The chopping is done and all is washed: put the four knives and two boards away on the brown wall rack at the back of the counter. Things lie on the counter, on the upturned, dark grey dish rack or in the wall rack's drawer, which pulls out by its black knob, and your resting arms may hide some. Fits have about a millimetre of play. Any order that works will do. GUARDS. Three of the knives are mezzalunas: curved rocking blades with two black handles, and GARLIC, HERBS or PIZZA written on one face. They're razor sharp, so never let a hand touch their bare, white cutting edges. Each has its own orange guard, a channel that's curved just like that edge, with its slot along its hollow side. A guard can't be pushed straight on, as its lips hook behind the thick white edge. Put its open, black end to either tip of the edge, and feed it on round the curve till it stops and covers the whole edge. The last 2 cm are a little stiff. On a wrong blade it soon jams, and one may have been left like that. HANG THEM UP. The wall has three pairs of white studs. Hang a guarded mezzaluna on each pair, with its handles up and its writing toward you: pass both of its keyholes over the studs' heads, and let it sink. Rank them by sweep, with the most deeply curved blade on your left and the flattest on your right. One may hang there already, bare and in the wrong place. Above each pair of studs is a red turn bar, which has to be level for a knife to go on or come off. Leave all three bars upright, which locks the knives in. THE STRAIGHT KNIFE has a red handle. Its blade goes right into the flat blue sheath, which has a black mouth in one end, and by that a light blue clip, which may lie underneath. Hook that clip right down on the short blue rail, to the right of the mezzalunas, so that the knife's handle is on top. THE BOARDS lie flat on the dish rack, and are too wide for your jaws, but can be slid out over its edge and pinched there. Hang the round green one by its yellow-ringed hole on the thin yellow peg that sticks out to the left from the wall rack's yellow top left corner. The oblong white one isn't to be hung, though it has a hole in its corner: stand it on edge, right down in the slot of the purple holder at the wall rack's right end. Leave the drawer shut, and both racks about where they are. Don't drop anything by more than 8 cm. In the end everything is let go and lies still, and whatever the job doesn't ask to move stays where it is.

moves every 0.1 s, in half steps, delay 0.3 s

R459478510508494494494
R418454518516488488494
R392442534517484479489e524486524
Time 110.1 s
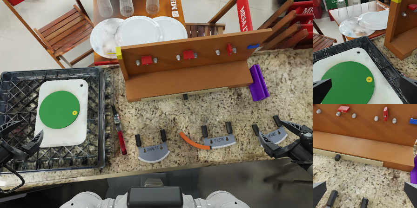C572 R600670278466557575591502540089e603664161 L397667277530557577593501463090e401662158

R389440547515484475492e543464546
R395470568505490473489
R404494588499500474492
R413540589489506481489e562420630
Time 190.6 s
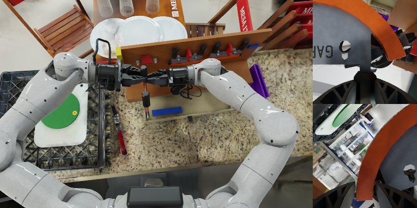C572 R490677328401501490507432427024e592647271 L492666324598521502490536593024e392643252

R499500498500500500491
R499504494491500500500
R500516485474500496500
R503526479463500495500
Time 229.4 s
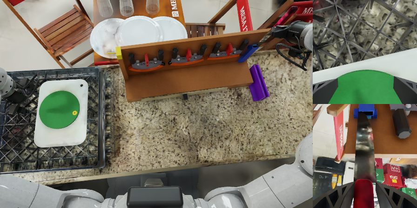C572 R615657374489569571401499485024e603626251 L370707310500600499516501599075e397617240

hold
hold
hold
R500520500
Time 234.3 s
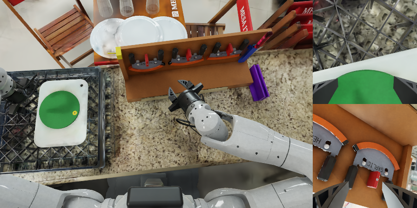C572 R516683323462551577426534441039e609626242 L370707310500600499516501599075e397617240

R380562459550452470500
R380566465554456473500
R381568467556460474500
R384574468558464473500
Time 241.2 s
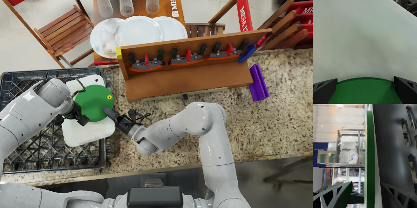C572 R441717307419500558500600501032e540654283 L417718298500600499422501563076e406605235

hold
R514500511
R530500522
R543502531 Le526484508
R543500531 Le531480510
R533500524499500498495
R521498517500500500495
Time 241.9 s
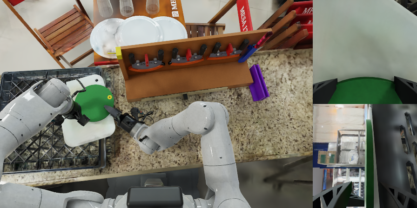C572 R444718309419500558500600500032e542654283 L418718298501600500422501563076e407604235

R510498507500500500489
R503500503500500500491 Le519490507
R503498501500500500495 Le518490505
hold
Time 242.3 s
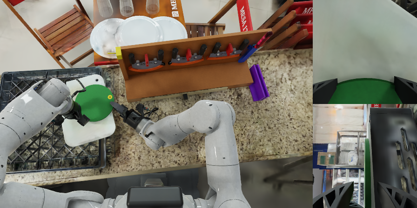C572 R449718313419500558500600500026e546652283 L418718298500600500422500563076e410602236

hold
hold
R501500502502500499493 L500502500
R501500502500500500493 L500504500
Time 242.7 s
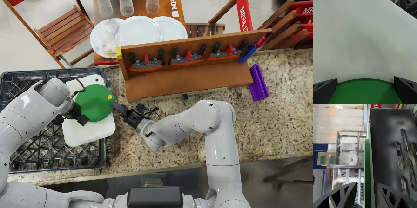C572 R450718313419500558500600500020e546651283 L417718298500600500422500563076e411602237

L504502505
L510502508
L516500515e525492517
L522500519e530492522
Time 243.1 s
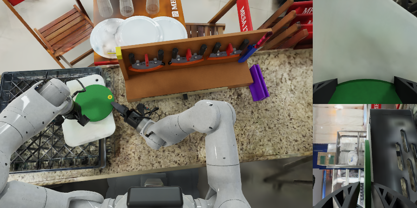C572 R450718314419500558500600500013e546651283 L418718298501600499422501563076e412601237

L524500520
L527500521
L525500517
L520500515
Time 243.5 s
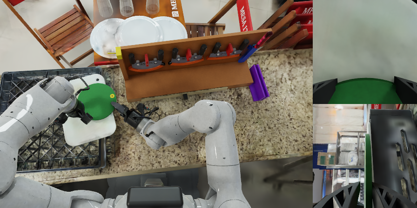C572 R450718314419500558500600500013e546651283 L421718301500600499422501563076e415601240

L513500509e519496509
L507500506e516494506
L503498503
L503498503
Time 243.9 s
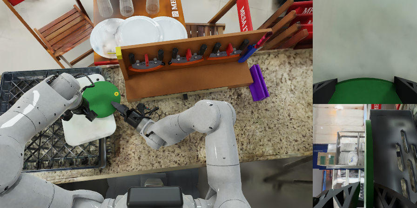C572 R450718314419500558500600500013e546651283 L425718303500600499422501563076e417601243

L503500503
L503500503
L502498504
hold
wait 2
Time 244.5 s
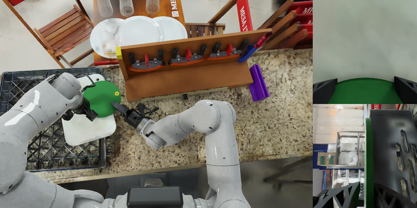C572 R450718314419500558500600500013e546651283 L425718304500600499422500563076e419600244

hold
R502502499
R504504500
R504504500500500500486
R505504502500500500486
R503502503500500500494
R503500503502500499494
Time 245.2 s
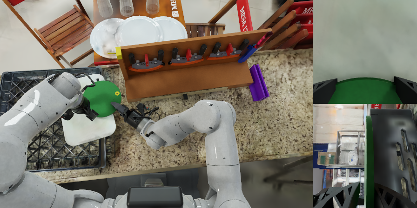C572 R450718314418500558500600500013e546651283 L426718304501600500422501563076e419600244

R503500503502502499494
R506490504 L486460489
R509480505 L473422475
R517436503497496499494 L467390486506506493500
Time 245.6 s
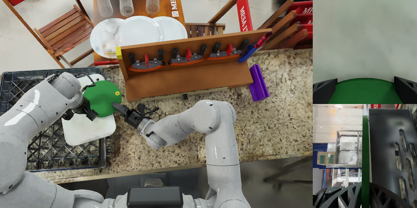C572 R450718314418500558500600500006e546651283 L426718304501600500422501563076e419600243

R525398502494492496494 L467378500509514485500e493476424
R532370503479486498494 L471380527519528469500e467498438
R535366499463482502494 L475386542525540458500
R538380496446490507494 L483408550531540453500
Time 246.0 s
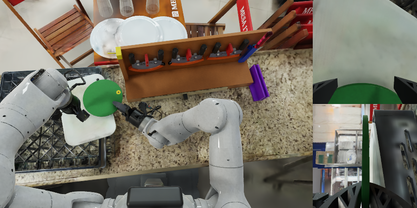C572 R452714313418503557502600498006e549646283 L422705300503600499424503565076e419596234

R540402491431498512494 L491426557536540453500
R537424481426504516494 L501442559538542454500
R535436481426512516494 L502452563543540454500
R530454475425516515494 L510462566545536455500
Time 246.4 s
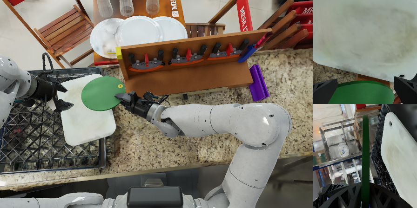C572 R460689312412520543502592462006e568619269 L418680309536593512451507587076e407601226

R527458472428520516494 L514468568548534456500
R526470470428524516494 L525476574551530457500
R523474469428528516494 L531484582551524459500
R522478470430532515494 L553500586540518468500
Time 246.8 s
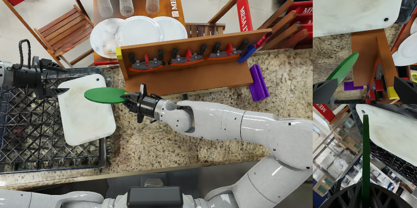C572 R466679308413532537490561422006e583614259 L419669321565573523477490597076e395613229

R520480471432534514494 L568516590529512478500
R518486472434536515494 L572526566515506489500
R519486474435540517494 L564534539
R518490476437542516494 L537518514
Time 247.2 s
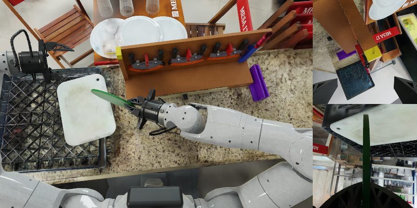C572 R472676301417545534463503407006e594616252 L429663340587538530489455589076e393627244

R517492479440544517494 L513508500
R515494480440546519494
R511494482443548520494
R509496485446550521494
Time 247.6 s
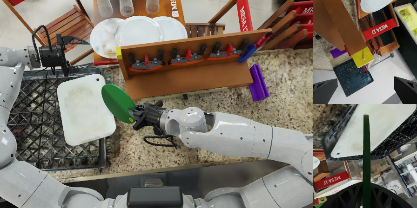C572 R477675296423553535439455434006e599617249 L439666348589534530489452587076e397630252

R506500489446552521494
R502504490446554522494
R498504492451554523494 Le493510499
R493506494454554524494 Le493512499
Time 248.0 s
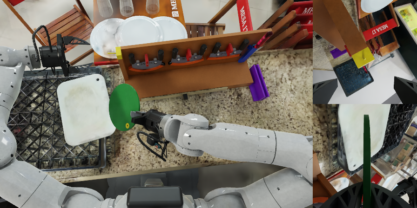C572 R479674294428558539432430479006e600618248 L439667348589534530489453587076e397630252

R488506499455556527494
R483508506456558529494
R480508509459558530494
R475510514460558534494
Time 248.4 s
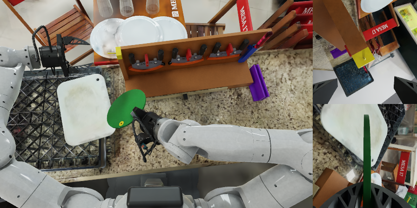C572 R480676293438563546453422542006e597621254 L439667348589534530489452587076e396631252

R472514515463560535494e450530554
R468518521464562536494e439492535
R470520536464572541494e431476527
R470526549465578543494e424486531
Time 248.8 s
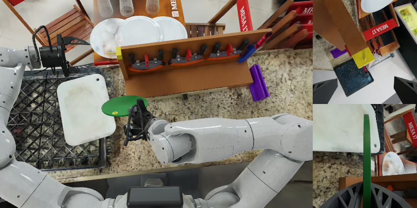C572 R477678296445564553497435576006e589629266 L439667348589534530489453587076e396631252

R470530555466578542494e419502535
R463530554473568541494
R459528559477564541494
R451530571481562544494
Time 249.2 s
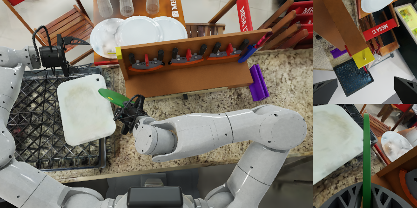C572 R471682303454563562552462577006e577628272 L439667348589534530489453587076e396631251

R445526582482562546494
R441524596487556543494
R437520608493552538494e408532510
R451516595497534523494e424518502
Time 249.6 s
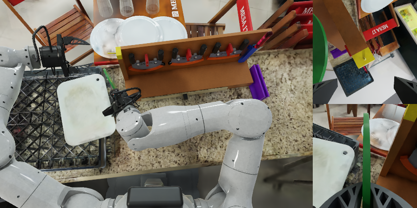C572 R462687317466561572589496545006e561635279 L439667348589534530489453587076e396631251

R464510580502516510494
R483504545502508504494
R497502512
hold
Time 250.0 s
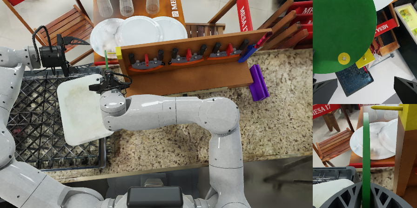C572 R451690335475558578597519517006e546641282 L439667348589534530489453587076e396631251

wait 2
R501488506503500501494
R499476512
R500472513505500502494
R501474511505502502494
R503486507
